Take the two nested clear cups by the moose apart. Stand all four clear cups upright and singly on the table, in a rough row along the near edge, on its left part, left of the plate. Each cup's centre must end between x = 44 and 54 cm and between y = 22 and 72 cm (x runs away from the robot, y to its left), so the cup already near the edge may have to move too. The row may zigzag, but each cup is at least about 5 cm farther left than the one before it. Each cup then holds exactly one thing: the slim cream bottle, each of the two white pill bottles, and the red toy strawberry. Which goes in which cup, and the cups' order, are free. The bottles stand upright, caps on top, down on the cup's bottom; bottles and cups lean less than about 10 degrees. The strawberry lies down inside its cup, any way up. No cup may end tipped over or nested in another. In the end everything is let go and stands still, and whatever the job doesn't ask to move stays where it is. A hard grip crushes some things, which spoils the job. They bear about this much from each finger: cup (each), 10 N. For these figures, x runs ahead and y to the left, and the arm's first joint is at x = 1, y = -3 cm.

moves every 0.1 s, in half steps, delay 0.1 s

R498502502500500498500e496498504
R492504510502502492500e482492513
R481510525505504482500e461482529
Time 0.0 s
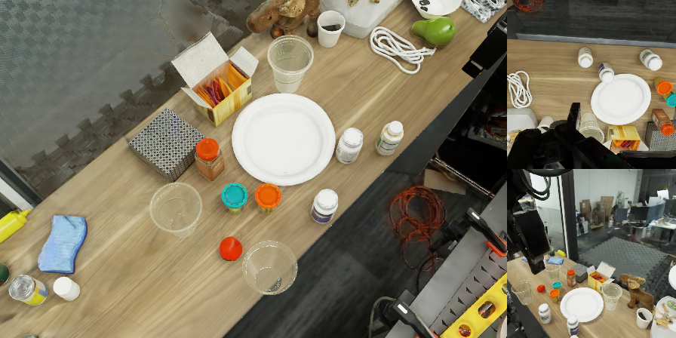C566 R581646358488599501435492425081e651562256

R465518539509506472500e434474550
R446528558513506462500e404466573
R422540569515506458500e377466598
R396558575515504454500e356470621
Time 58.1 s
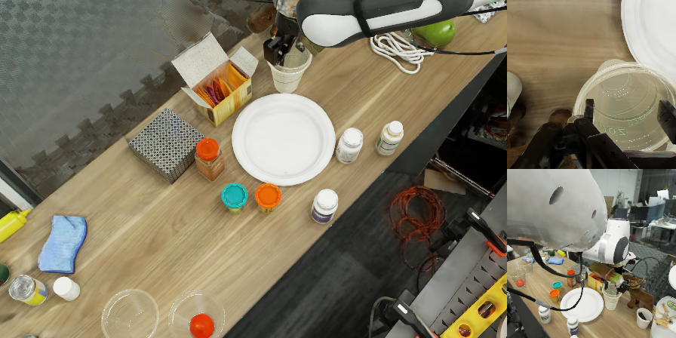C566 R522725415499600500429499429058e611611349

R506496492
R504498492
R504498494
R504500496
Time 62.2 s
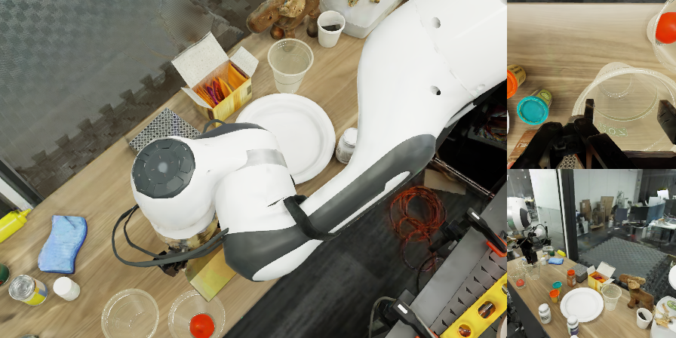C566 R481712308503600500429503429058e583588321

R458526499498500508500
R458512499500500508500
R460506501502500508500
R462506499502500506500
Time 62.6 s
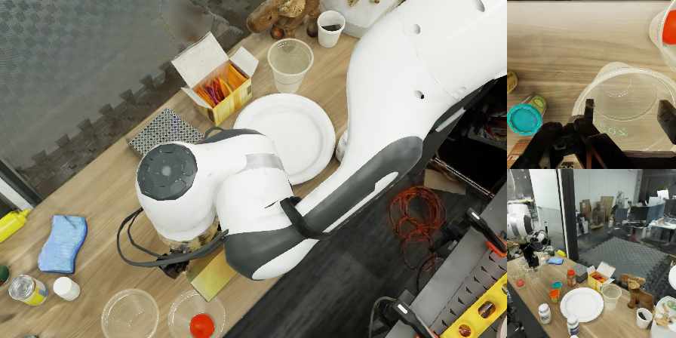C566 R481717308503600499429501429058e582592323

R464506499502500506500
R466508499502500506500
R468508501502500506500
R472508501
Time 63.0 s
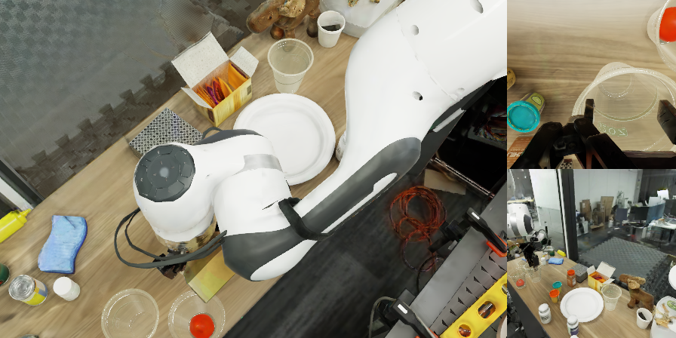C566 R479716308502600500429501429058e581592323

R480508499
R488504500
R494502500
hold
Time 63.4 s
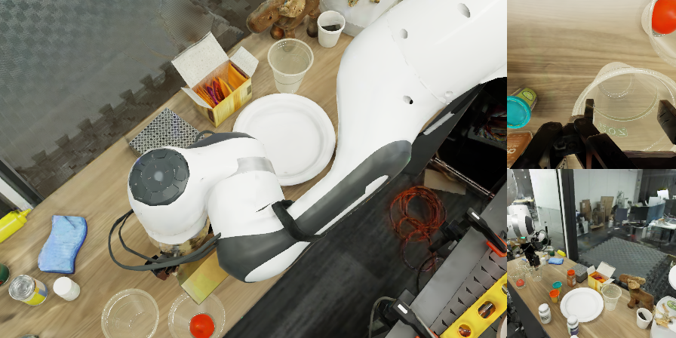C566 R477718308500600500429500429058e579594324

hold
R502496500
R504496500
R504496500
R504496500
R504496500
R504496500
R504496500
R504496500
R504496500
R504496500
R504498500
R504498500
R504500498
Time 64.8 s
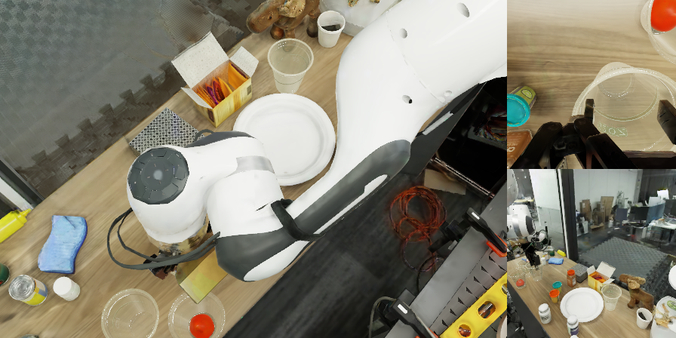C566 R476718308500600500429500429058e579595324

hold
hold
R500524500
R496548500
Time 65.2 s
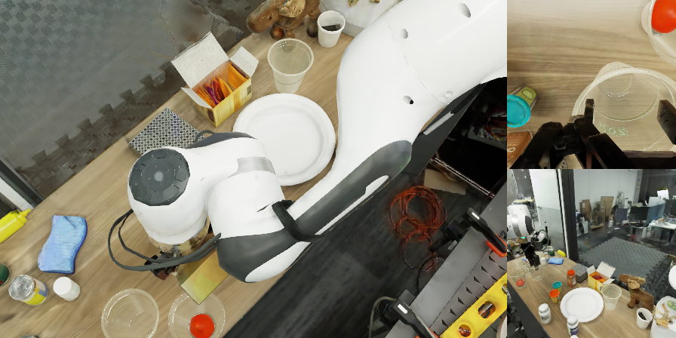C566 R476718308500600500429500429058e579595324

R496552500
R494552498
R492544496
R490534498
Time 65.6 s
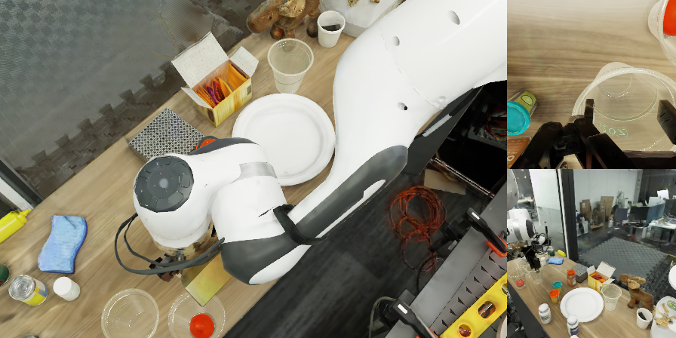C566 R478722308501600501429501429058e578596324

R490528498
R488524498
R488522498
R488520498
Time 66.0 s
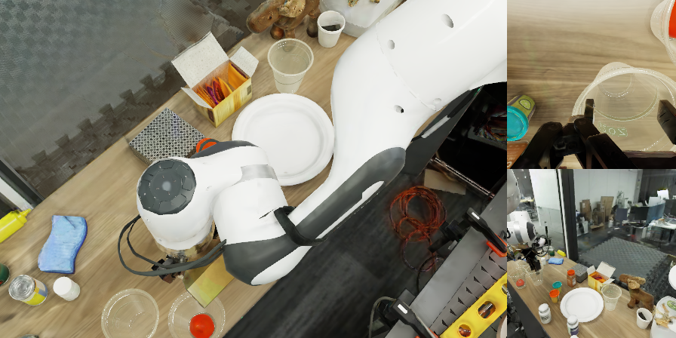C566 R478724308501600500429501429058e578597324

R488518498
R488518498
R488516500
R488512500
